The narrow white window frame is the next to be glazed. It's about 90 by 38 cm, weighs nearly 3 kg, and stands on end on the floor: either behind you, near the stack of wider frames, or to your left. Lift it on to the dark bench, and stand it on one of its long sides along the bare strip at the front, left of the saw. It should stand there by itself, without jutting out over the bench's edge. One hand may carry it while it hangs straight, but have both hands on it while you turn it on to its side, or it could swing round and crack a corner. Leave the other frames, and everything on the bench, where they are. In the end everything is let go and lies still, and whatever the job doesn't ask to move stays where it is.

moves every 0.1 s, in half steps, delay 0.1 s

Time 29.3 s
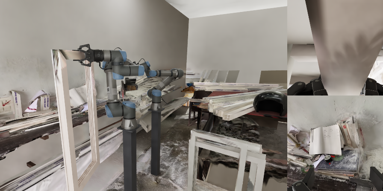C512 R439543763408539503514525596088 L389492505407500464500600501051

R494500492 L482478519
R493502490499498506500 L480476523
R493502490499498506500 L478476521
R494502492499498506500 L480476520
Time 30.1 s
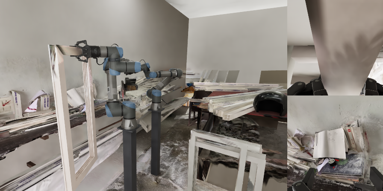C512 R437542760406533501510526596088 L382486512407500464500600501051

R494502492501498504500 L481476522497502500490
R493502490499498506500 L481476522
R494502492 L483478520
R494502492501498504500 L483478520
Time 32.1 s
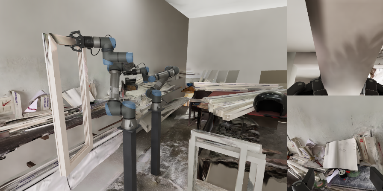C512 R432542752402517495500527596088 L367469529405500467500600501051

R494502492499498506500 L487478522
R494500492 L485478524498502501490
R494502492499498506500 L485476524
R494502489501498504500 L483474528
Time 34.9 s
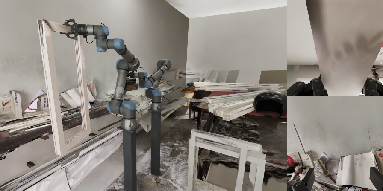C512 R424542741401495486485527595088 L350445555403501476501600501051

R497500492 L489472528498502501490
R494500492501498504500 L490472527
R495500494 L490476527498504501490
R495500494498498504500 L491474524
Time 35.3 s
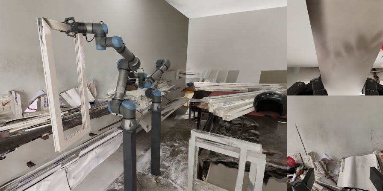C512 R424542740401493485483526595088 L348442560403501477501600501051

R496498495 L490474527
R495498494498500504500 L490472530498504501490
R496500495501500504500 L490472530
R495500494 L490472527
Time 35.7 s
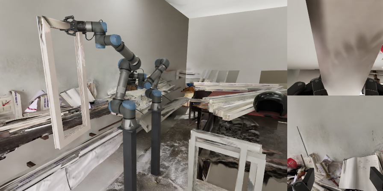C512 R423541739402490485483526595088 L346439564402501479501600502051

R496500495 L492474526497502502490
R498500497500498503500 L494476525
R498498497 L493474528497504502490
R498500497 L493470530
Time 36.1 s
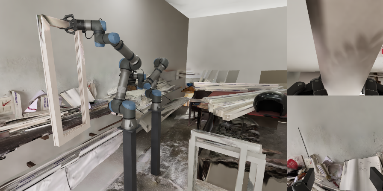C512 R423542738402489484481526595088 L344435568402501480500600501051

R496498495 L492472529498504501490
R496498495500500503500 L492472529
R496498495 L492474526498504501490
R498500497 L493474528
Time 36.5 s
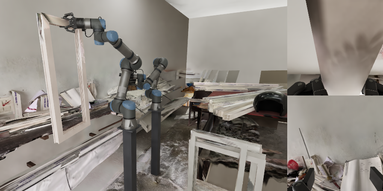C512 R422541738402488484481526595088 L342432572402501482501600501051

R498500497501498502500 L495472526
L493472530498504501490
R498498497 L494470529
R498498497500500503500 L493472530
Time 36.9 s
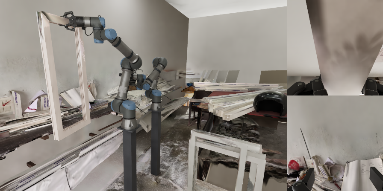C512 R422542737402487483480525595088 L341429576401501484501600501051

L496474528497502502490
L495474526
R498498497 L495474526497504502490
R498498497500500503500 L494470532
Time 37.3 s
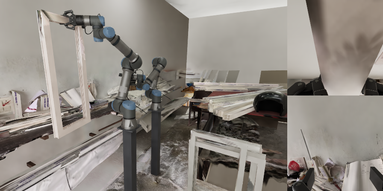C512 R421542737402486483480525595088 L339425580401501485501600501051

R498498497 L494472529498504501490
R498500497 L496470531
L496474525498504501490
R498500497500498503500 L496474528
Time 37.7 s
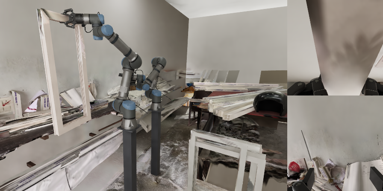C512 R421541736403485483479525595088 L337422585401502487502600501051

L496474528498504504490
R498500497 L494472532
L497470530498504504490
R498498497 L497468532
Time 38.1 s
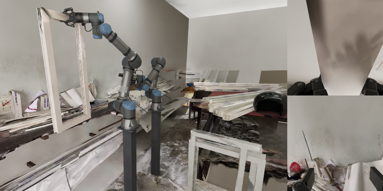C512 R421541736403484482478525594088 L336419589401501489501600501051

L498474527
R498500497500500503500 L496474528498502501490
R498500497 L498474527
R498500497 L498470531500504503490
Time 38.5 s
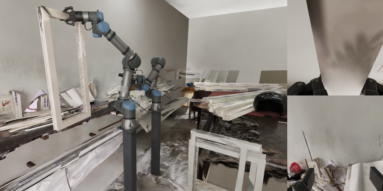C512 R421541735403483482478525594088 L334416594400502491502600501051

R498500497500498503500 L497470530
R498500497 L497470530498504504490
L498474527
R499498498 L498474527497504502490
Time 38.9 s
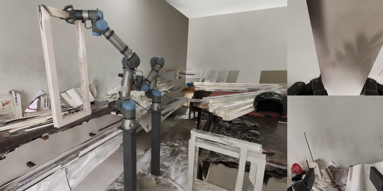C512 R420541735404482481477525594088 L333412598400501493501600501051

R498498497 L498472527
R498500497500500503500 L498470531500504503490
R498500497 L498472531
R498500497 L497472530500504503490
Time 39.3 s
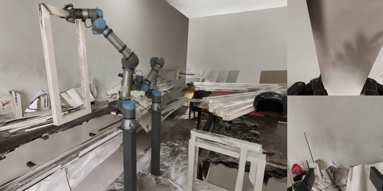C512 R420541734404481481477525594088 L332409603400501494501600501051

R498500497501498502500 L497472530
R498500497 L499472526
R498500497 L499474526500504503490
R499498496500500503500 L500476523
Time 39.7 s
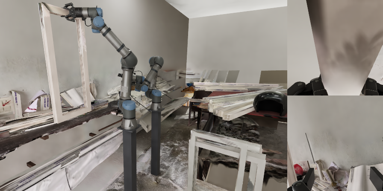C512 R419541734404480480476524594088 L330406607400501496501600501051

L501478522
R499500498 L502482516
R499500498 L502482513
R498500497 L502482513
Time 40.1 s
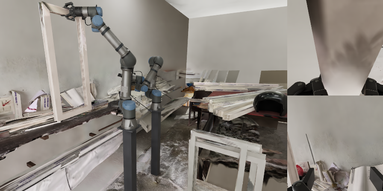C512 R419541733404479480475524594088 L329404609400502497502600501051

R498500497500500503500 L504480515498502504490
L504482515
L504482515
R499500498 L504482515
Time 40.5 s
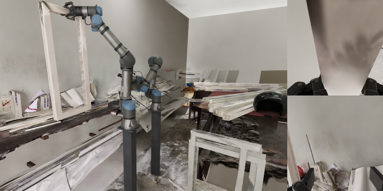C512 R419541733404478480475524594088 L329403612400501498501600500051

L504484509
L504484509500502503490
R499500498500498503500 L504486509
L504486509
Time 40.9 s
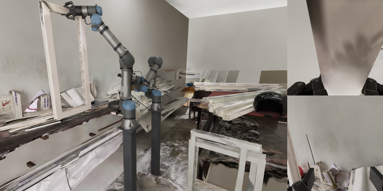C512 R419541733405478480475524594088 L328402613400501498501600501051

R498500497 L506486508
L506486508
L504486509
L503486508
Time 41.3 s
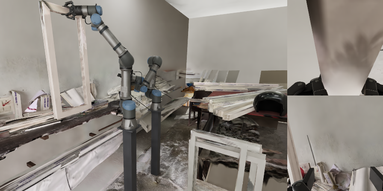C512 R419541732405477480474524594088 L328401614400501498501600501051

R499500498 L505486506
L506486508
R498500497500500503500 L506486508500502503490
L506486508
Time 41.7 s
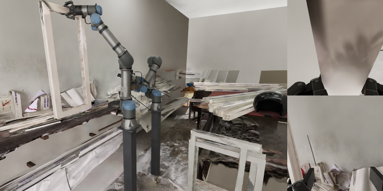C512 R419541732405476480474524594088 L328400614400501498501600501051

L505488506
R499500498 L506488505
R498500497501498502500 L505486506
R496500495 L506486508
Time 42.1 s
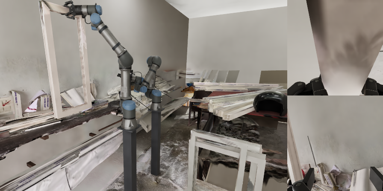C512 R418541732405476479474523594088 L328400615400502499502600501051

L505488506
L506490505
L505488504
L507488502
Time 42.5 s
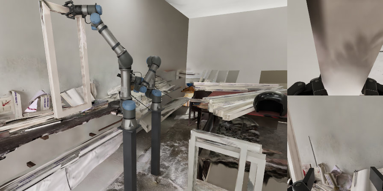C512 R418541731406475479473523593088 L328400615400502499502600501051

L507488502
L508490504
L508490504
L508490504
L508490504
L508490504
R493500490501498502500 L508490504
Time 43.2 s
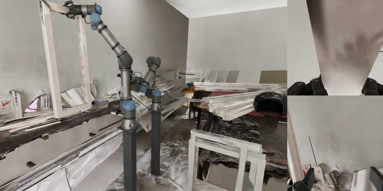C512 R418541731406475479473523593088 L327400615400502499502600501051

R475500466506492501500 L510488503
R446504431510484500500 L510488503
R419514398515476496500 L510486503
R395526374519470496500 L508488504
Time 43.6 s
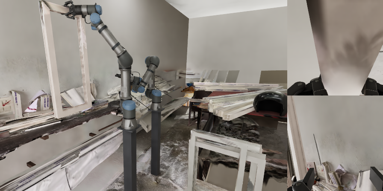C512 R409542720408476469465518592088 L327400615400502499502600501051

R381542359522464496500 L508488504
R375560354524458495500 L507490502
R376580355524454495500 L507488502
R383594368522454493500 L507488502
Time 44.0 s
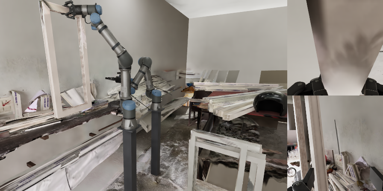C512 R387551694419485444443507582088 L327400616400502499502600501051

R394608382518454494500 L507488502
R408616401517454492500 L507490502
R426618421514456495500 L507490502
R443610440511462494500 L507490502
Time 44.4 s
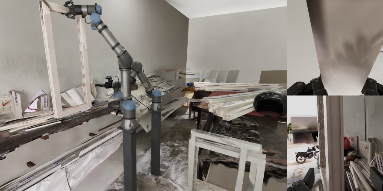C512 R370571674438495421421501562088 L327400616400502499502600501051

R457596460508468494500 L507490502
R471576474506476495500 L507490502
R483548488503486498500 L507490502
R494522495 L510488503
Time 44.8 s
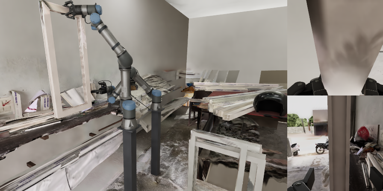C512 R364586668452500412412501548088 L327400616400502499502600501051

R498506501 L510488503
L510488503
L510488503
L510488503
L510488503
L507488502
L507488502
L508488504
L507490502
L507490502
R478500461 L508490504
R441500389499502498500 L508490501
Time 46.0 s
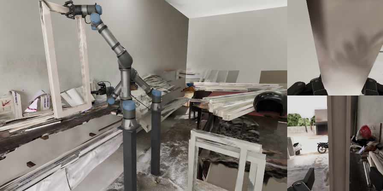C512 R363587667452500412412501548088 L327400616400502499502600501051

R430500357 L508490501
R457500407 L510488503
R488500471 L508486504
L508486504
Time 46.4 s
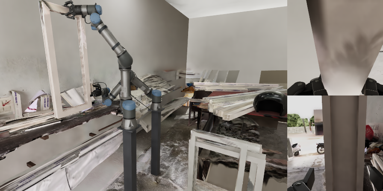C512 R354587650452500412412502548088 L327400615400502499502600501051

L508488504
L508490504
L508490504
L511488504
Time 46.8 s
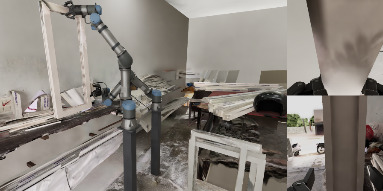C512 R354587649452500412412502548088 L327400615400502499502600501051

L508488504
L508488504
L508486504
L508488504
L508488504
L508490504
L508490504
R500498500500500500460 L508490504
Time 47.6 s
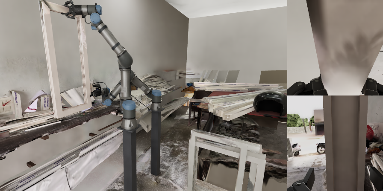C512 R354587649452500412412502548088 L327400615400502499502600501051

R501498502500500500460 L508488504
R501498502500500500460 L508488504
R501498502500500500460 L508488504
R500500500500500500460 L508490504
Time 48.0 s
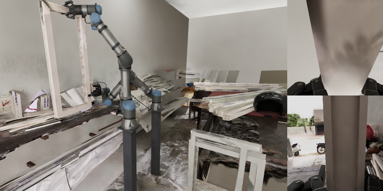C512 R354587649452500412412502548047 L328400615400502499502600501051

R500500500500500500460 L508490504
R500500500500500500460 L508490504
R500500500500500500460 L507490502
L507490502
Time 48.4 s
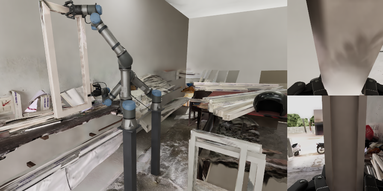C512 R354586649452500412412502548047 L328399616400501499501600501051

L507490502
L507490502
L507490502
L507490502
L507490502
L507490502
L507490502
R502500503 L506492501
R502500506502500499490 L504492499
R506500511 L502494496501502502490
R505500514504500499490 L500496493
R509500518506500498490 L496498488504500499490
R508500521508500497490 L493500488504500499490
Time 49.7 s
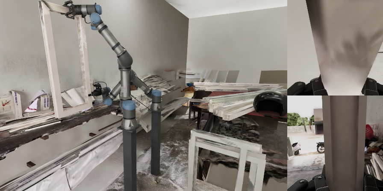C512 R355586652452502412412502548047 L327400614400502500502600502051

R512498526506500495490 L492502483506500498490
R513498528506502495490 L492504483506500498490
R512498523506502495490 L491504484506500498490
R508496524506502495490 L492502486506500498490
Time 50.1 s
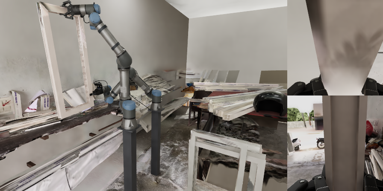C512 R358586656451507413413502549047 L325402611400505500505600506051

R509496526506500495490 L492504486506500498490
R513494530506500495490 L490506483506500498490
R513494530508500497490 L490508483506500498490
R513494530508500497490 L488508481508500497490
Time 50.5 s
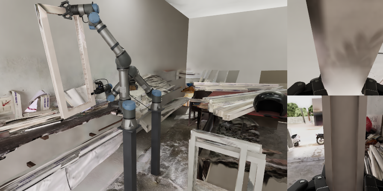C512 R360584661452512413413502549047 L323404609400507501507599510051

R511496524508500497490 L491506484506500498490
R511494524505500496490 L491506484506500498490
R512492526506500495490 L491506484506500498490
R513490530506500495490 L490508483508498497490
